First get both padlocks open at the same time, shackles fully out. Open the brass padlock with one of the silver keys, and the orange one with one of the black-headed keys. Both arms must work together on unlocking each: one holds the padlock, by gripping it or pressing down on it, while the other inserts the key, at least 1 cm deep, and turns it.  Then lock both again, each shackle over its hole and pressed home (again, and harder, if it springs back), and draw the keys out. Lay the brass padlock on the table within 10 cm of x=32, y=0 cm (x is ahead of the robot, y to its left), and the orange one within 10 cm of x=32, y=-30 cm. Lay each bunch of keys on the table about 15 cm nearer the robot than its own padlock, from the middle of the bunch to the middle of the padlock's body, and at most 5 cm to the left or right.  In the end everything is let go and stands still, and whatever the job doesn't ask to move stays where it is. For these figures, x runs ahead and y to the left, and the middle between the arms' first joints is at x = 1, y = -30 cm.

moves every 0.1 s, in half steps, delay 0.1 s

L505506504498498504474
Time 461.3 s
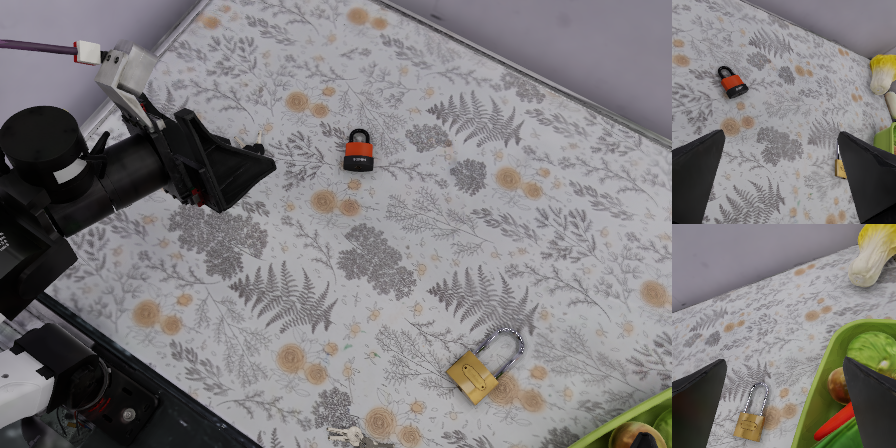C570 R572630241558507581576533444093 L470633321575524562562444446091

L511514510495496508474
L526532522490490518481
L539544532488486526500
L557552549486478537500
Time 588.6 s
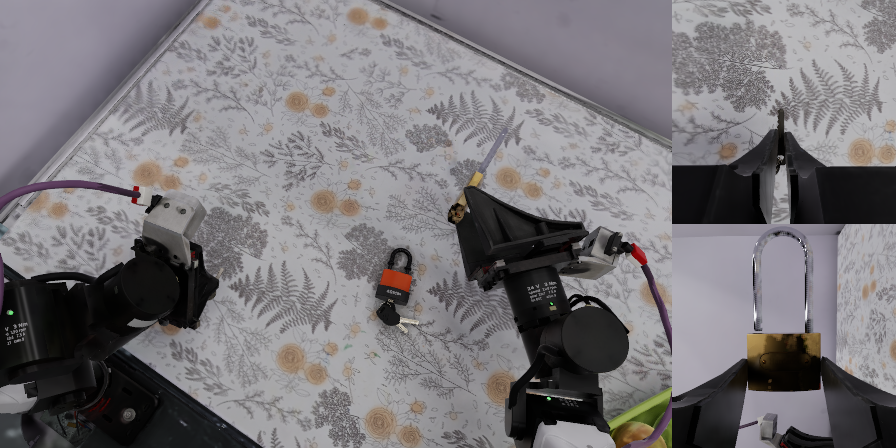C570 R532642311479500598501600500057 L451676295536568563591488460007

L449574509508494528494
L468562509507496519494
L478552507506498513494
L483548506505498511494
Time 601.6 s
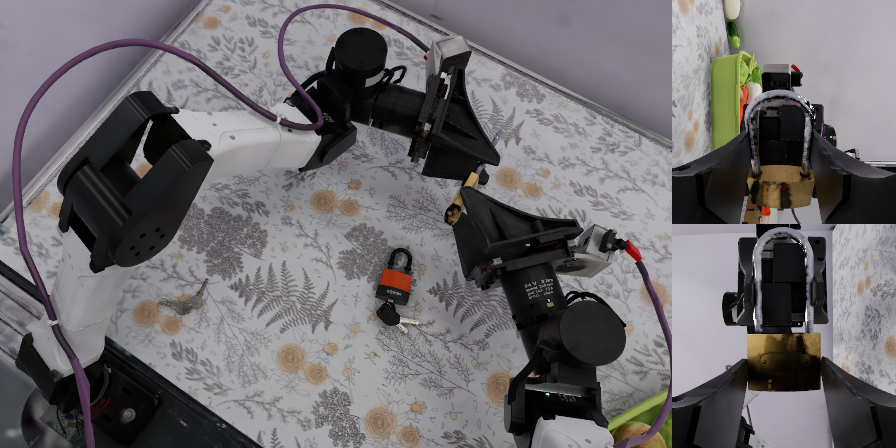C570 R531644311477503597501600498057 L541644321595502468502400500046

R503486501 L499484487504506495490
R503486501 L500484488504506495490
R502488499 L501484490502506496490
R511488514 L490486473502506496490
R521490529 L480486458502506496490
R517490523 L483488463502506496490
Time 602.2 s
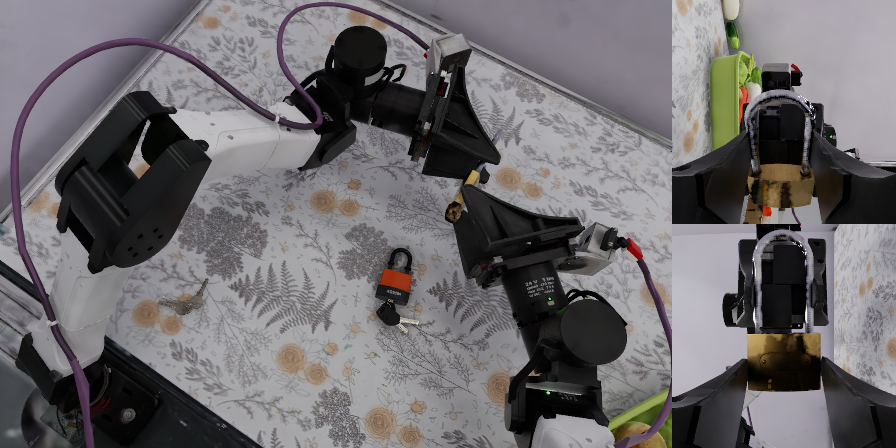C570 R531643312476501597501600499057 L540643322595502470501400499047

R516498514 L491496463501510497490
R515506498498506501490 L503504467499514498490
R514510496497508502490 L506508468497516499490
R510510489497508502490 L510508475497516499490
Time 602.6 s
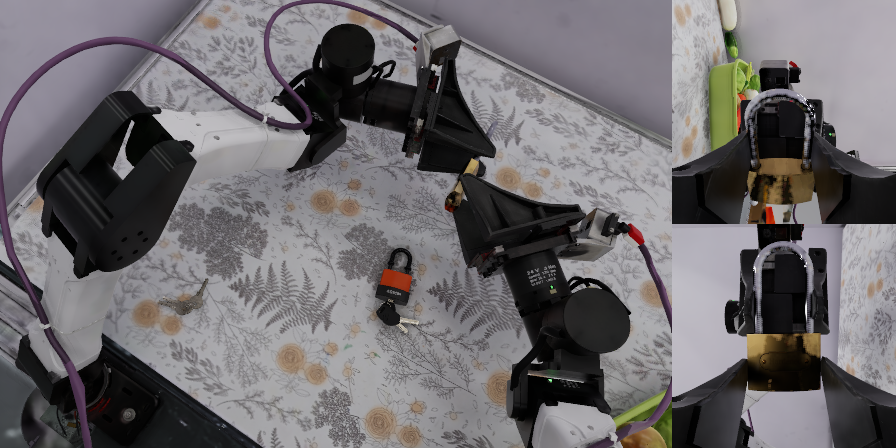C570 R531641314475499597501600501057 L539641322596501473500400498046

R505510482497508502490 L514508481497516499490
R505510478497508502490 L516508485497516499490
R501516476494506502490 L517516489495516503490
R503522475491506504490 L514522489493514504490
R501522476491504504490 L511524488492512505490
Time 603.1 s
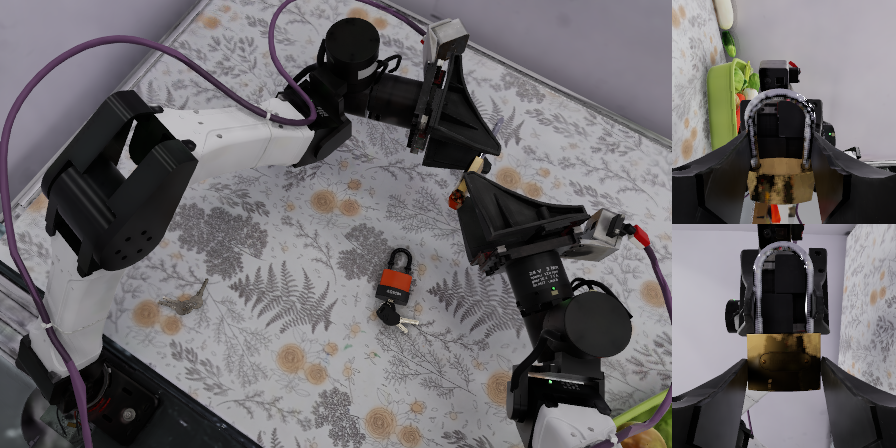C570 R532640314478497597503600504057 L541639322595500470498400495046

R498524475489502505490 L508526490492510505490
R499524477489502505490 L506526491492510505490
R498524478489502505490 L506526491492510505490
R498524478489500505490 L506526491492508505490
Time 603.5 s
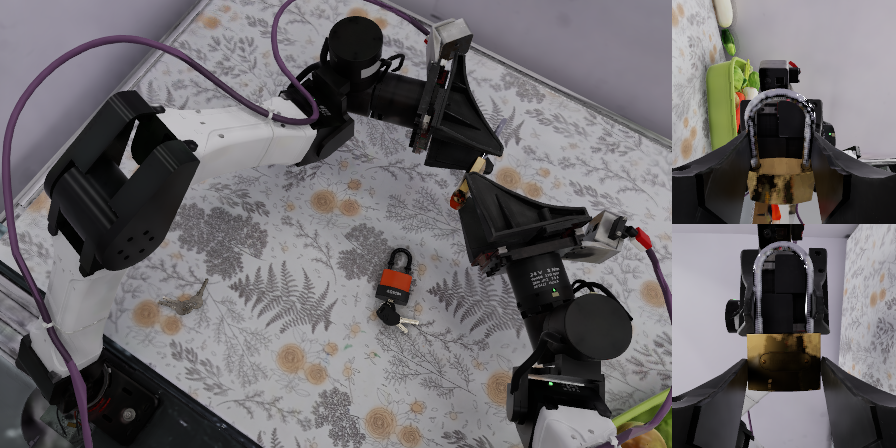C570 R533640314479497598503600504057 L541639321595500469498400495046

R497524481491500504490 L506524494492508505490
R493518485493496504490 L500520500493504504490
R492512491495496503490 L497510507
R491506494497494502490 L495504508
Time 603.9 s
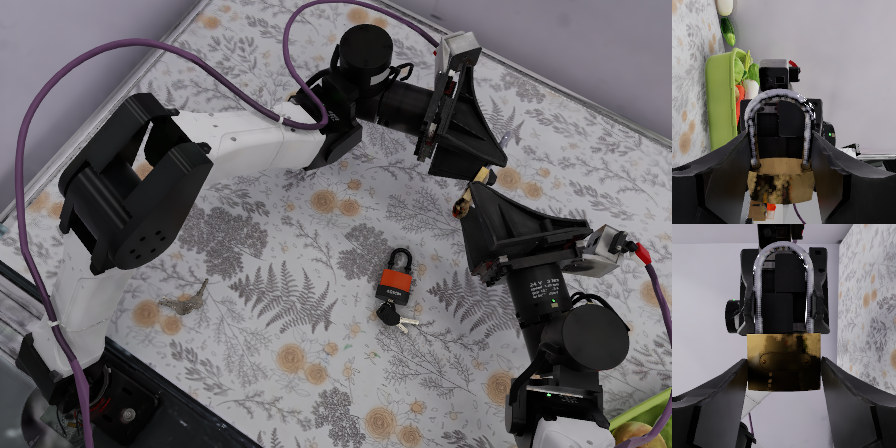C570 R534642312482500598501600501057 L542642319594501465500400499046

R491502496497494499490 L495498510
R491502496 L496498509
R491502496 L498498511
R493502497 L498498511
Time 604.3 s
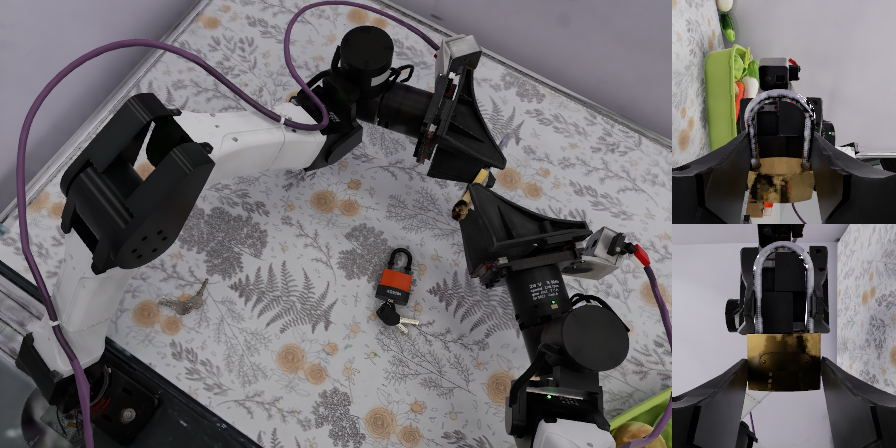C570 R533642311482500598500600500057 L542642318593501464501400500046

R493502497 L498498508
R493502497 L500498507
R494502499 L500498507
R494502499 L502498506
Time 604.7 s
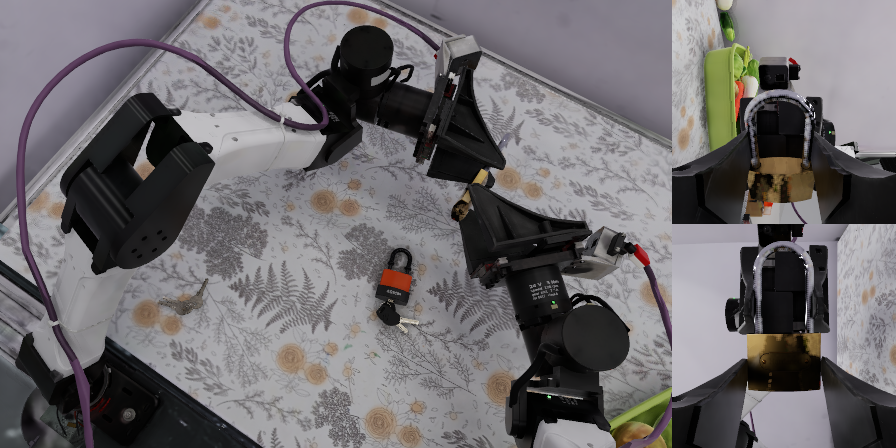C570 R533642311481500598500600500057 L542642318593501463501400500046

R494502499 L502498506
R494502499 L502498506
R494502499 L502498506
R494502499 L502498506
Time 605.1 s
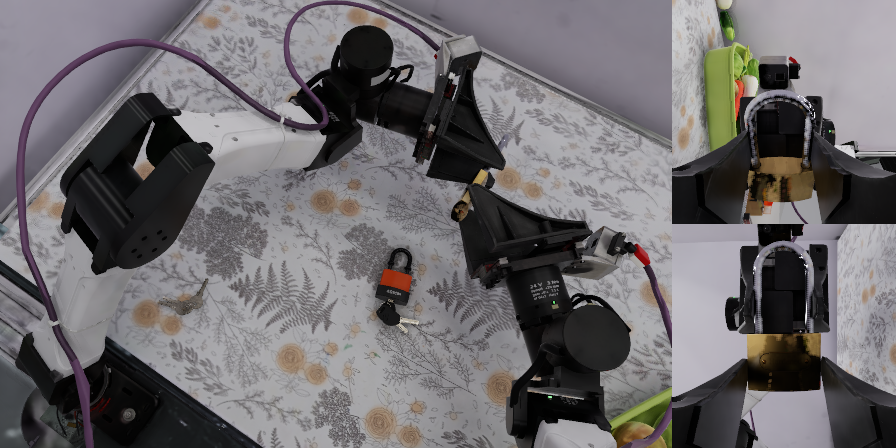C570 R533642311481500598500600500057 L542642318593501463501400500046

R494502499 L502498506
R496502500 L502498506
R496502500 L500498504
R496502500 L500498504
R496502500 L500500504502498499524
R496502500 L500498504502498499524
R496502500 L500500504502498499523
R512494507504508500490
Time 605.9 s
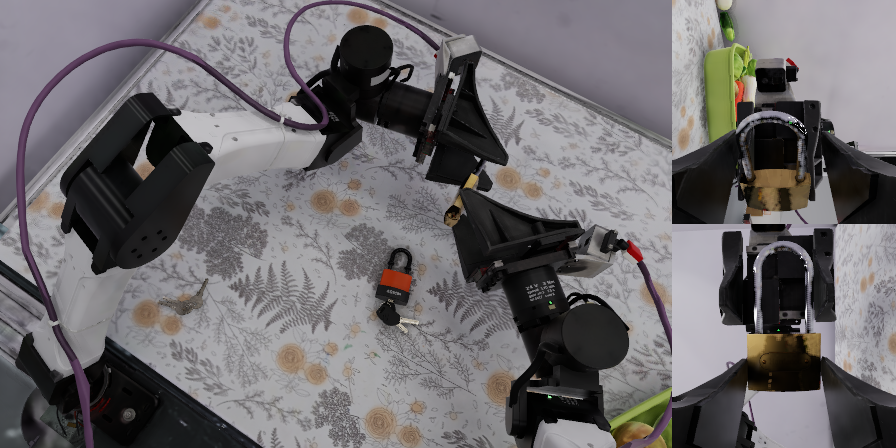C570 R528644309472503596500600497057 L542642319593501464500400499069

R528488511507516500490
R531486511509518499490
R526486512509516499490
R525488510507514500490
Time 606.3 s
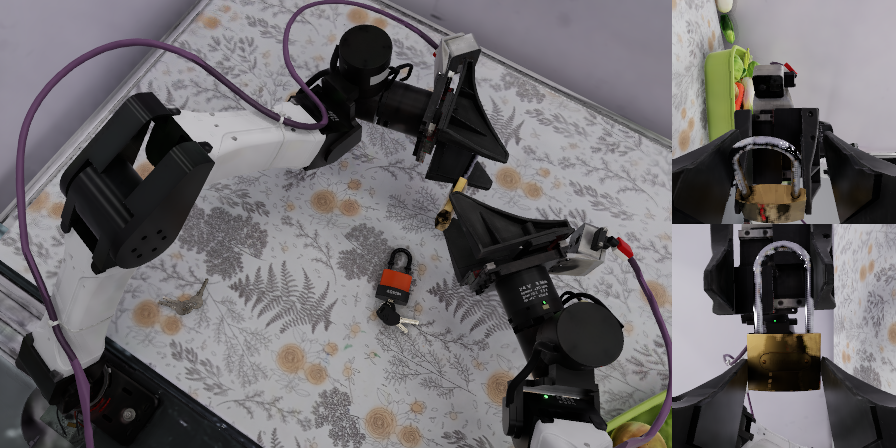C570 R529644310473503596500600498057 L542642319593500464500400499069

R520492509504512500490
R515496505503508501490 L488500503
R509500504 L477500508
R506502501 L450500518
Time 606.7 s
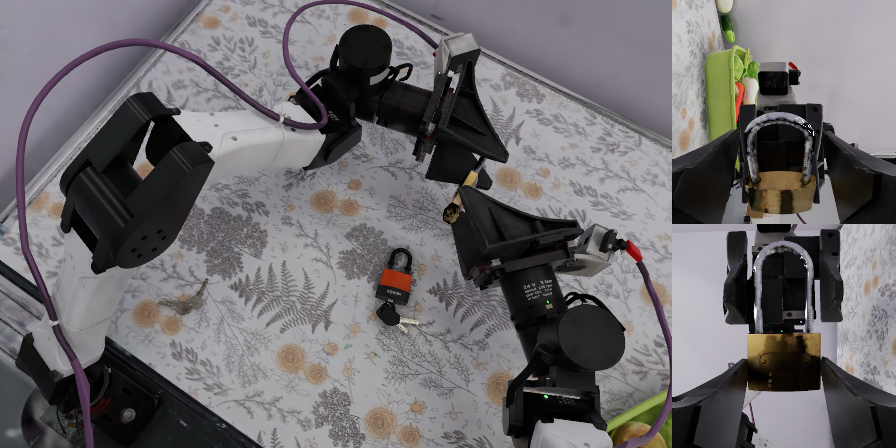C570 R531642311478500598501600501057 L541642321594500465500400499069

R503504501 L426502521
R502506499 L424500515
R500506500 L432486505
R500506500 L459476491504508495500
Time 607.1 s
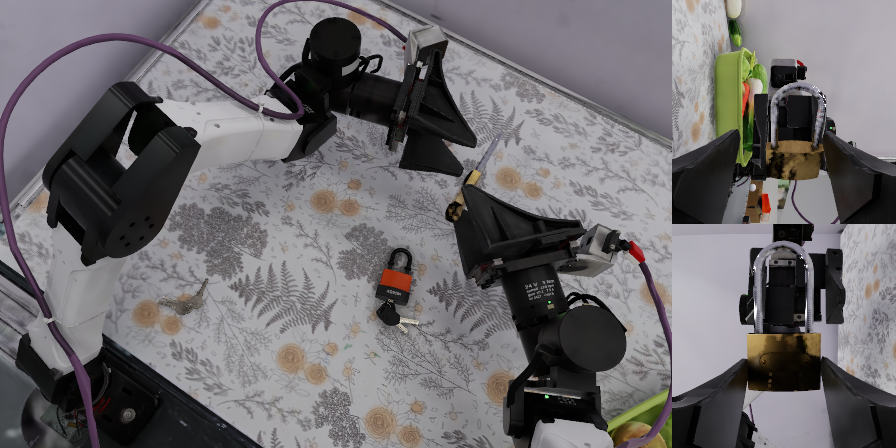C570 R531642311479500598501600501057 L532645327595501469501400500069

R497506499 L476480477502508496500
R497506499 L487484473502508499500
R497506499 L489488476498508501500
R497506499 L492486477498508501500
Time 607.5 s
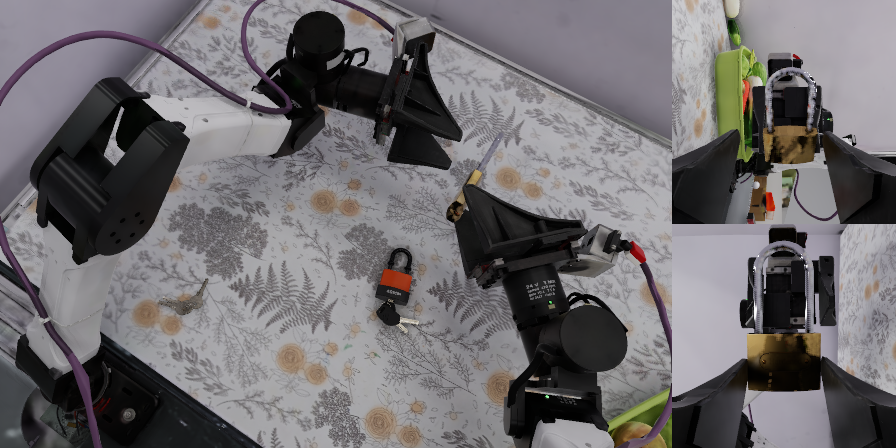C570 R532642311479500598501600501057 L530644327595500468500400499069

R497506499 L493486478498506501500
R497506499 L493488481
R498504501 L496494486
L499502491
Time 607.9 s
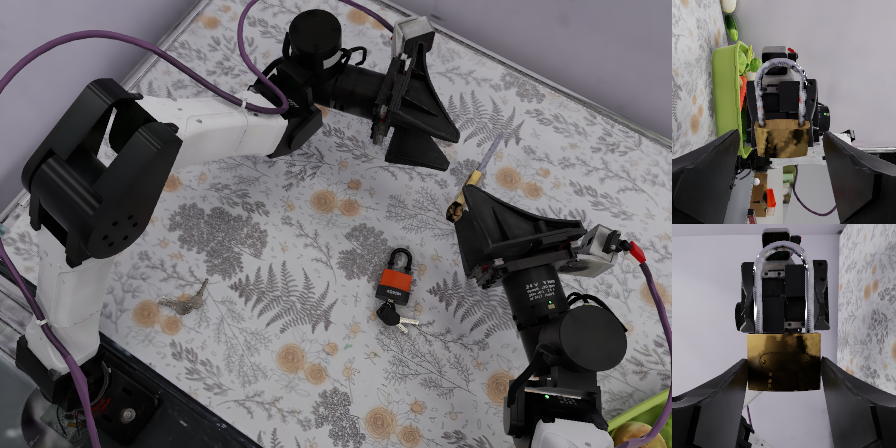C570 R532642311479500598501600500057 L529641325594500466499400498069

L501508497
L502510499
L503508501
L503506501
